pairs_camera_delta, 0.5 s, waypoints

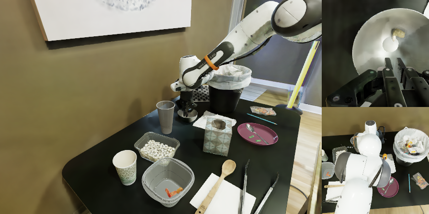R 151 46 981, 4 88 47, 83 24 -51, 14. Camera 562, -4 -88 -47

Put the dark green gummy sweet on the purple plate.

position x=+8 y=-3 z=+4 rotation rx=+4.5 ry=+29.6 rz=+11.8 grip=+1
